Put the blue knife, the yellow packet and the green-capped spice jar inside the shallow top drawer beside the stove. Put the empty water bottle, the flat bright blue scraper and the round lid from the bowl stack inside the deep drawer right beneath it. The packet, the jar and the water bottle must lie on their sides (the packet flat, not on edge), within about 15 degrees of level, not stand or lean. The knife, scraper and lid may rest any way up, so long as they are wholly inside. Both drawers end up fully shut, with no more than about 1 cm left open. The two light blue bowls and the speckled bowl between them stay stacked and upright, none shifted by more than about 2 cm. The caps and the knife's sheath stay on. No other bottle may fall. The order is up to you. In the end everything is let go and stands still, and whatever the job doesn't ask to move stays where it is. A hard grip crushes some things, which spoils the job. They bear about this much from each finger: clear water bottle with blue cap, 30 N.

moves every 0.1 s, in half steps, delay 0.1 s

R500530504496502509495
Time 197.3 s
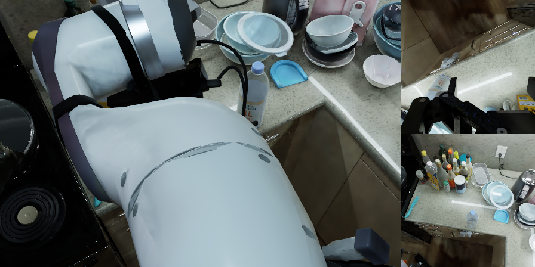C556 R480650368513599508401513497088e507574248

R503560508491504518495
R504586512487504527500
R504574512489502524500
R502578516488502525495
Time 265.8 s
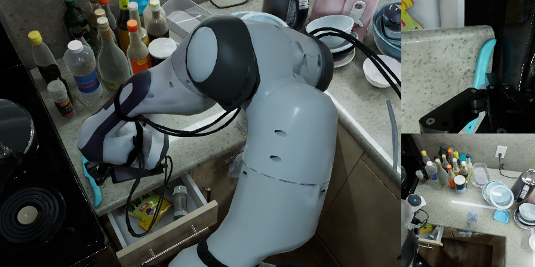C556 R424745377452586483426450455003e515602350

R485494499
R494498500
hold
hold
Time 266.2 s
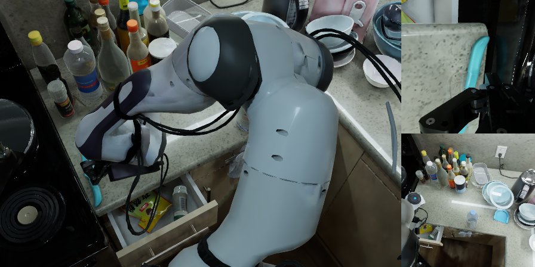C556 R422744377451585481428449454003e515602350

hold
hold
hold
hold
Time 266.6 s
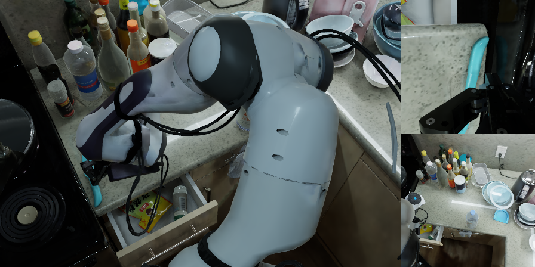C556 R422744377451585481427448455002e515603351

R487518495
R471538491
R466550489
R462560492
R470558499
R481554505
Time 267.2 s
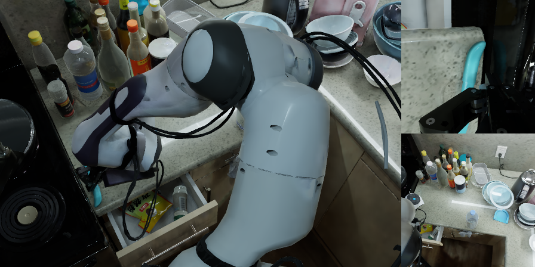C556 R418748374451585479428447455002e513607353

R490538509505502498498
R496526511505502498498
R509516516505502498498
R524514522505502498498
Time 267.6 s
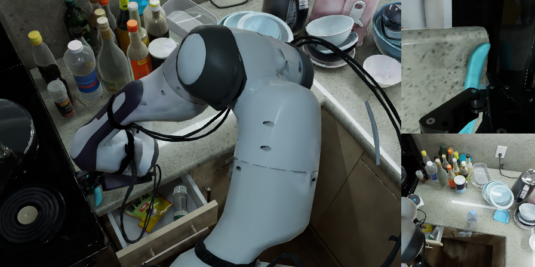C556 R416752374451584479428447456002e511610355

R537514527505500498498
R546512531505500498498
R551510530
R553508529
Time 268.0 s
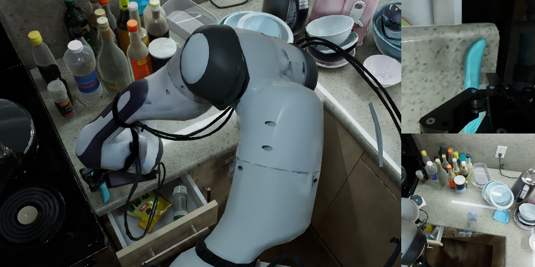C556 R420753377451585481427448457002e513611355

R540506520
R526506510504494500498
R518482503511494494498
R516460498516492487498
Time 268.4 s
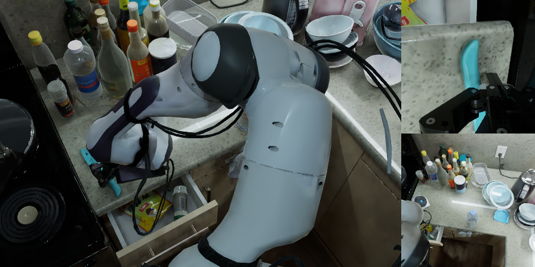C556 R425753380451585481426448457002e516610355

R524452494526492476498
R534448490536490467498
R544452487544492459536
R548452486547492456536
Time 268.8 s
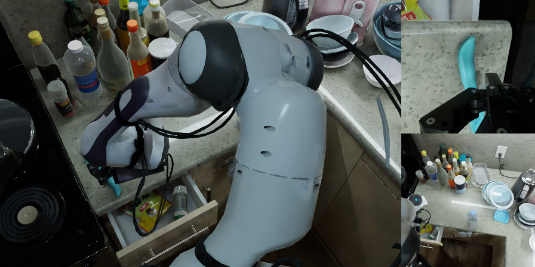C556 R426750380457589487425457450004e509604350

R549450489550494455533
R548444493551494457524
R537448499539496470514
R523452500527498485505
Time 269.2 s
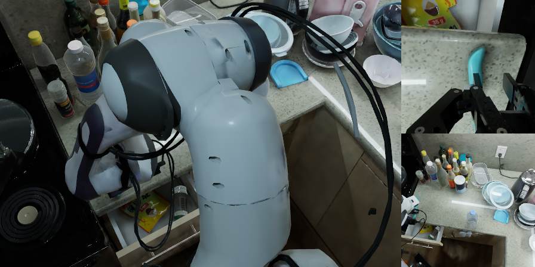C556 R431748378477597503421484441037e489592338

R519462505516500493500
R525474512510502497500
R527482515509504499500
R518484509506502500500
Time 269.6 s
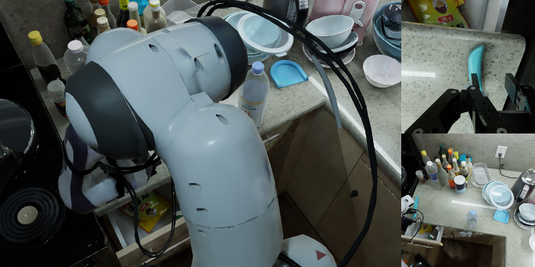C556 R431744377482598509421491439039e482588330

R510484502506500500500
R503486497
R499490497
R499494497
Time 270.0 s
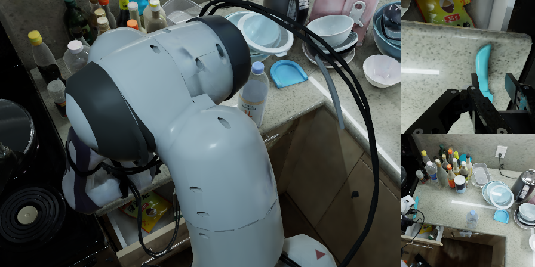C556 R434743378482598512420493440039e482587329

hold
hold
R501504503
R499504502
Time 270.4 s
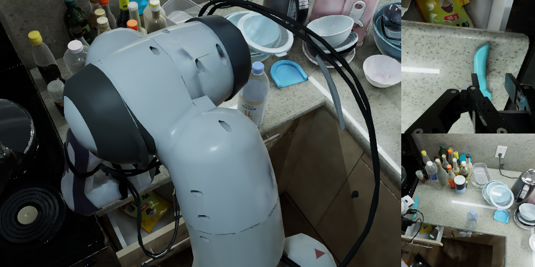C556 R434742378482598513420493440039e482586328

R499504502
R499504502
R499504502
R497504501
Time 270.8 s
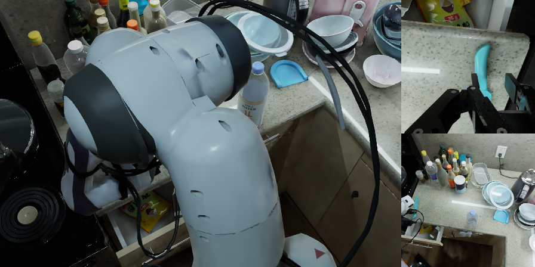C556 R434742378482598513420493440039e482586328

R497504501
R496524505500496500500
R497540507500492500500
R496550511500490500500
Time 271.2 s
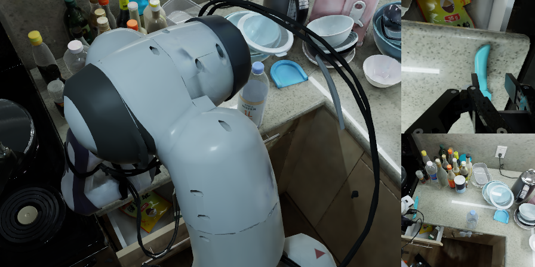C556 R434742378482598513421494439039e482586328

R492554514500490500500
R491550518499492502500
R491542518499494502500
R491536518499494502500
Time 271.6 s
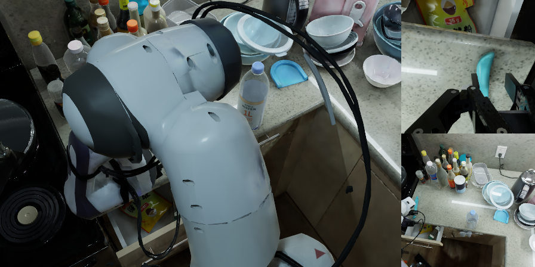C556 R434748378482598512423494436039e480590332

R492528516499494502500
R490526515
R490526515
R491526513
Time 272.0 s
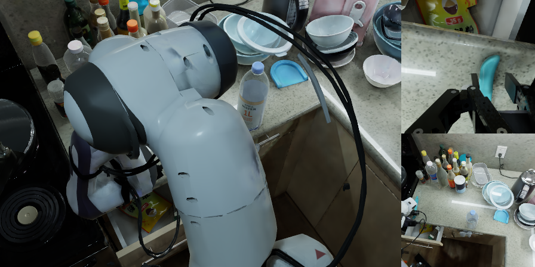C556 R434752379482598511424494435039e479593335

R492520514
R493516512
R495510513
R496508511
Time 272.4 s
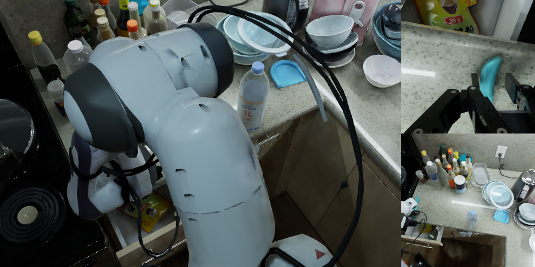C556 R434754379482598511425494435039e479595336

R496506511501498503462
R494506510501498503462
R495506509499500502465
R496506505499500502475
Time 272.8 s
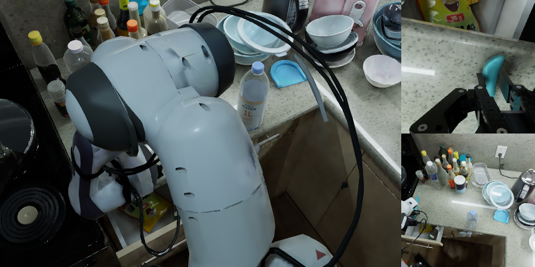C556 R434754380482598512426494433024e479596337

R496506500497502501479
R496506494497502501479
R496506494497502501479
R497506492
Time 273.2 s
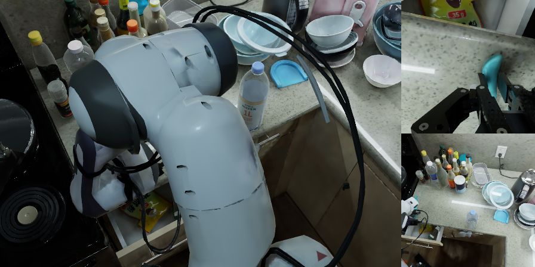C556 R433754381481597512426494433022e480596337

R497506492
R498506493
R498506493
R500506494
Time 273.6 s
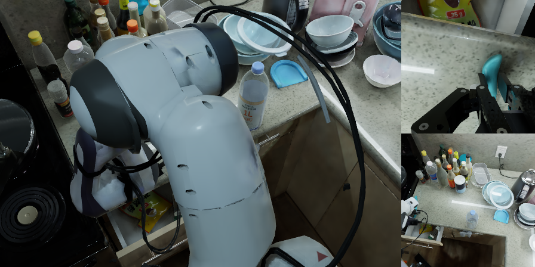C556 R433754381481597512425493434022e480596337

R500506494
R500506494
R500506494
R500506494
R500506494
R500506494
R500506494
R500506494
R500506494
R500506494
R500506494
R500506494
R505470487497500497490
R509434482
R533404453494502489490
R559376426492504482490
R558388432494504483490
R570380413495506479490
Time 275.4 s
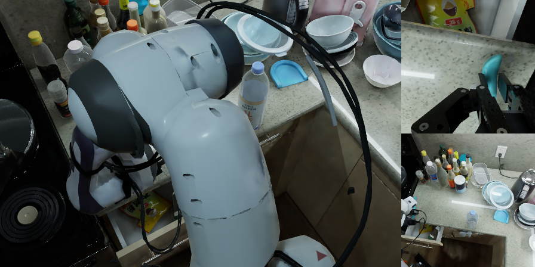C556 R435748377485598508425493435021e482590332

R580380398494506476490
R567404415495506481490
R572398401492506482490
R580396392488508480490
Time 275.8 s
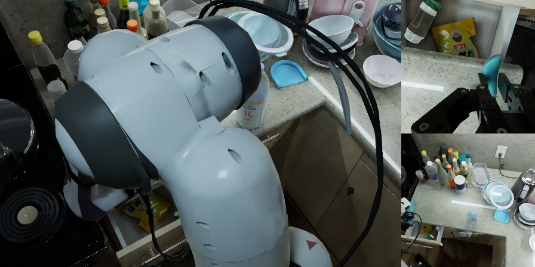C556 R443737367496600505423500436021e485578316

R589416391484510481490
R587434392480512484490
R582452394479514488490
R560468418484512492490
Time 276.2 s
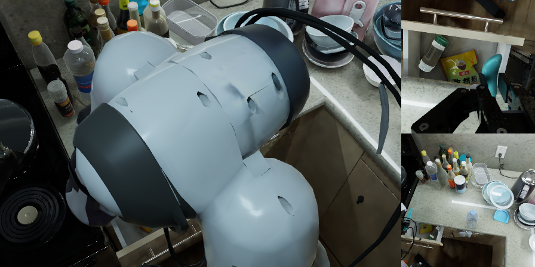C556 R453729356505600497421503439021e492572306

R550498427480514497490
R543524433474516501490
R544542436470516501490
R536538452476510501490
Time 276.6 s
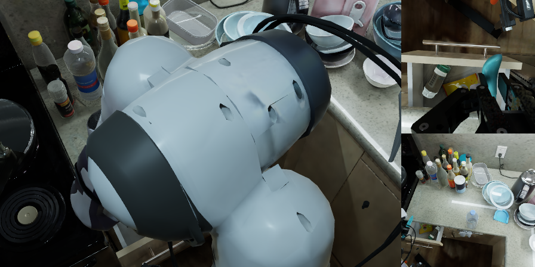C556 R461730345509599486416500446021e495570303

R528542466478508502490
R518540475481508505490
R512538485483508506490
R506536490484506507490
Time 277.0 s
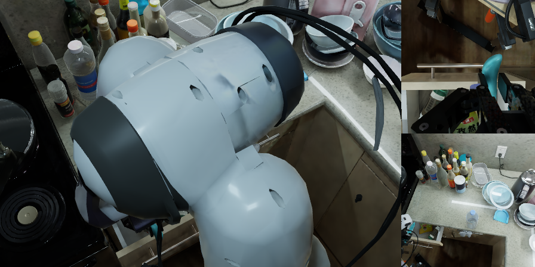C556 R466737340509596475413495451021e491573308

R503530493489504506490
R498524493491504507490
R496518494493504508490
R495514496493502508490
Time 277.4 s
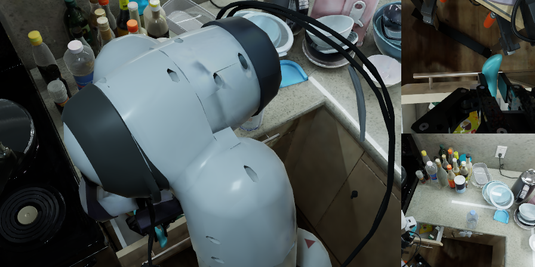C556 R468743338507595469412492454021e487576314

R496512499495502507490
R496512499495502507490
R496508499495502507490
R494502498497502507490
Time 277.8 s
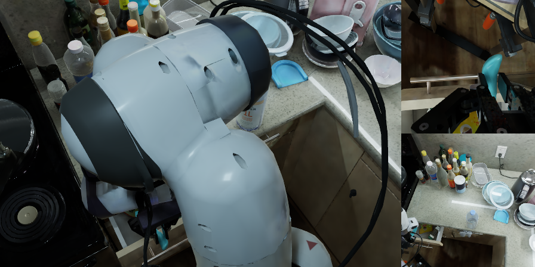C556 R469746338507594466411490455021e485579318

R494496500498502506490
R494492500500500506490
R492490499500500506490
R493488497500500506490
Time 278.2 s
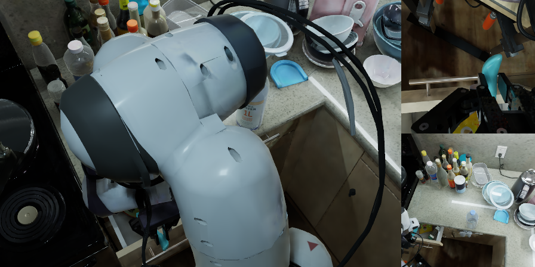C556 R469747338506593465411489456021e485580319

R494488498
R496488499
R498488499
R500490500
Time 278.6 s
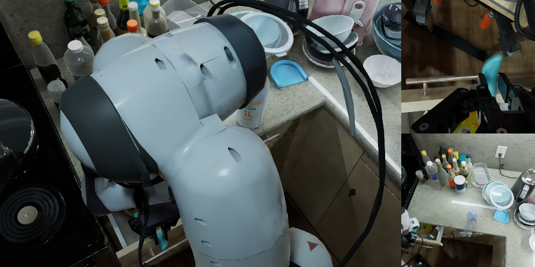C556 R468747338504594465411487456021e485580319

R501492496
R502494494
R505496491
R505498491
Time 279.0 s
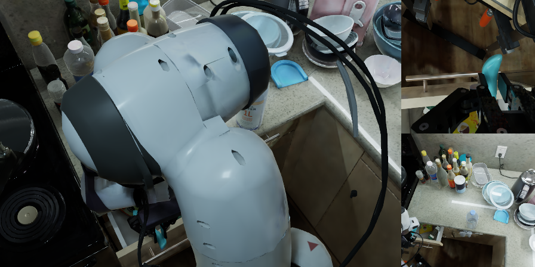C556 R468746339503594465411487456021e485579318

R504500495
hold
hold
hold
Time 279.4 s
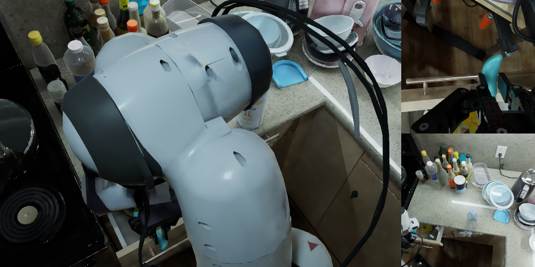C556 R468745338504594465411487456021e486579318

hold
R488518519
R477534536499500502490
R466550555499502504490
R460568566
R457580571496502505490
R456586571497502507490
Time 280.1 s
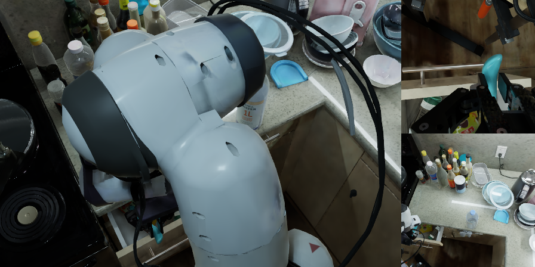C556 R464748344501594466411485456021e484582322

R453586572499502508490
R452584574502502511490
R454588570509502516490
R458594565518502520490
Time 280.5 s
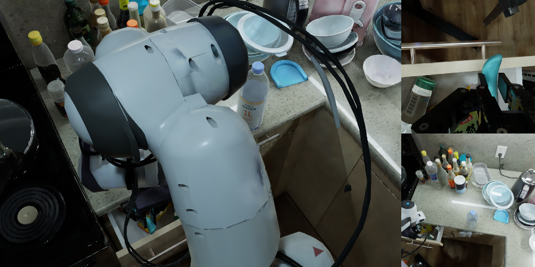C556 R458756353496594465412480457021e482590332

R469602548527502525490
R479602533530502527490
R487584516524502522490
R495576509521502519490
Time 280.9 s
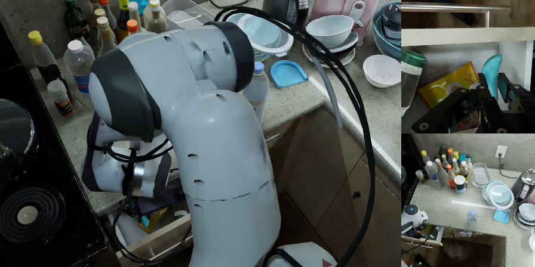C556 R453766360483596477414474455021e487599343

R495566507520502516490
R492560505520502516490
R491556501516502513490
R491550496513500511490
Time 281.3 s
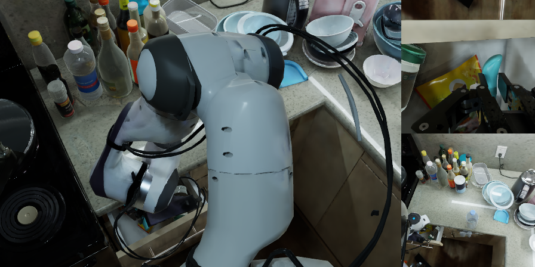C556 R453773362475596486416471453021e499609353

R488546498512500509490
R485542499512498509490
R485540499512500507490
R485540499510500508490
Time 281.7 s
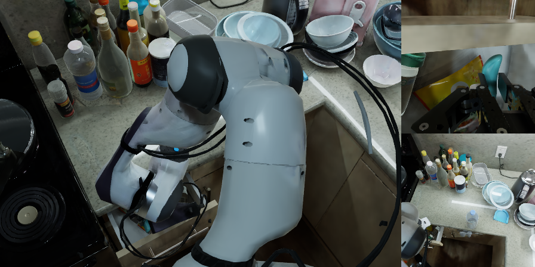C556 R453777362470595491418470452021e508618358

R488536498509500505490
R488530498505500504490
R489524500
R489520502504500501517
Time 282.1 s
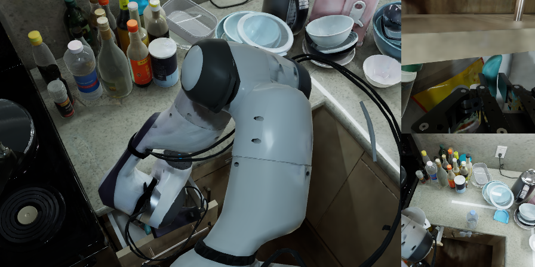C556 R453779361468595493418469452021e512623360

R489518502504498501517
R489518502504498501517
R492518499504500501509
R494516498
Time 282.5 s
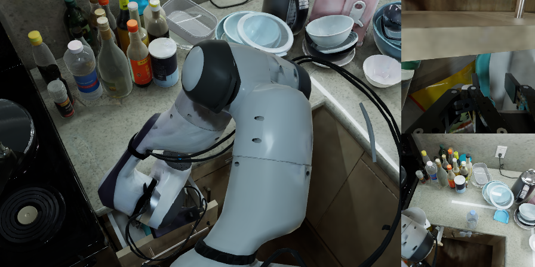C556 R452779362468594494419469451039e512624360

R496512499
R498506499
hold
R503496503
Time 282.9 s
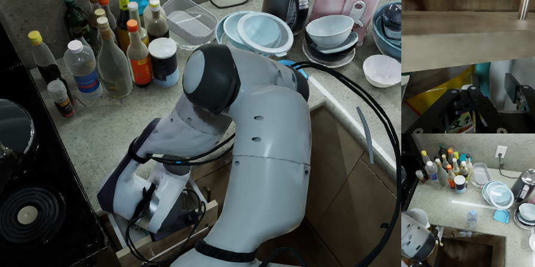C556 R451782361467594495419469451039e513627361

R504494501
R502494501
R503494499
R501494498
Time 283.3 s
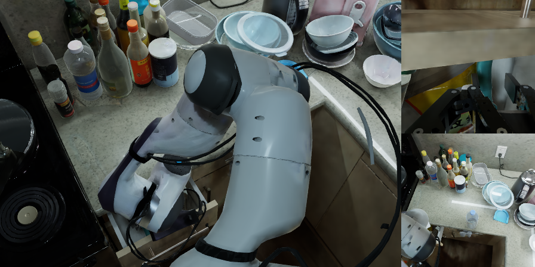C556 R451782362467594496419469451039e513628361

R501494498
R501494498
R503494499
R503496499
R503496497
R503496497
R502498494
R502498494
R501498496
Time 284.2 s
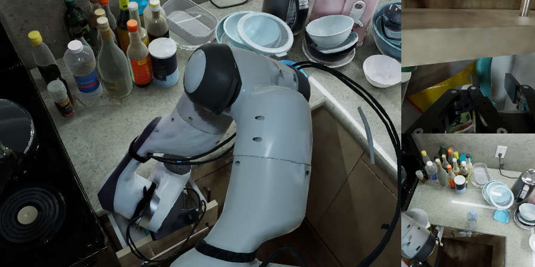C556 R451781362467594496419469450039e513627361

hold
hold
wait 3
R506484500
R512466502
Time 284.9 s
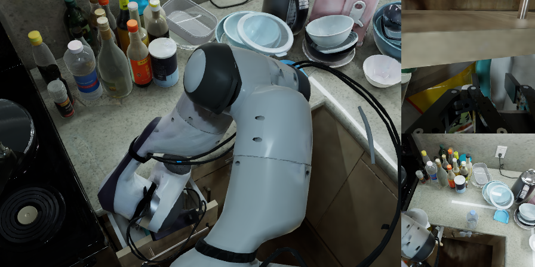C556 R451781362467594495419469450039e513626361

R524434505
R533408504
R550390504496504499495
R567384504493508495495
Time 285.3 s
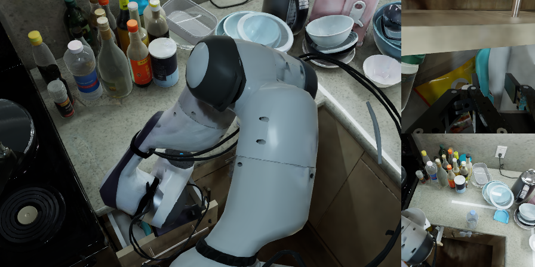C556 R454774363467594495419469451038e515618358

R583398502490514492485
R592412501489520489489
R588428500489522489492
R587438502487524489489
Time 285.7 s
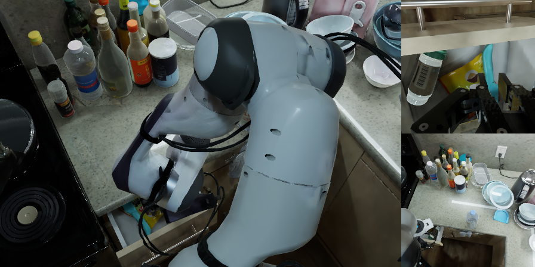C556 R465761364469595493415469458022e518601349

R587444503487524491489
R583448506488522491490
R559460508492516493500
R551464507494514493490
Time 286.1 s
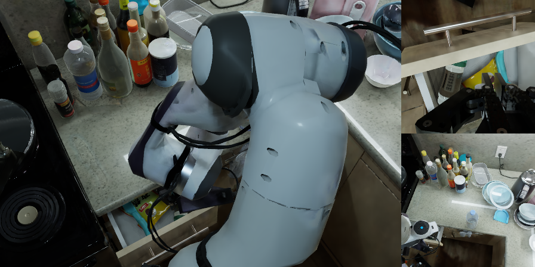C556 R477754364473596489409471469011e517590340

R541470505496514494489
R535474505495512496490
R530478505495510496500
R523480507497508497500
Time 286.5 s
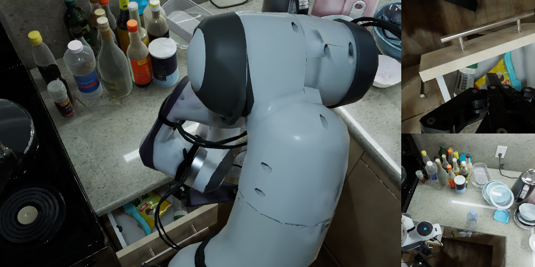C556 R484750364474596488407472476001e516585334

R519484507499506497500
R514486508499506497500
R514488508
R514488508499504497500
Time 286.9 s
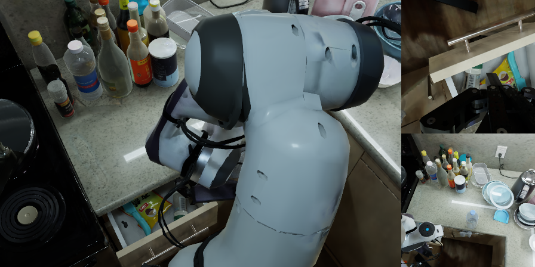C556 R488748364475596487406472481001e516582331

R512488507
R506492507
R502494507
R498498506
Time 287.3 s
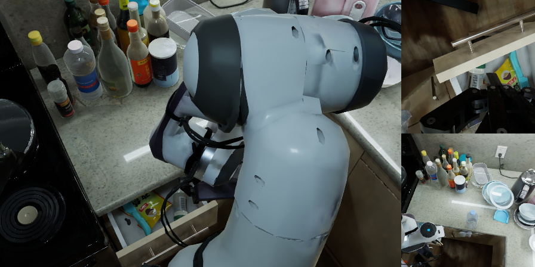C556 R490746364475596487405473483001e516581329

R497498507
R497500507
R497500507
R497500507
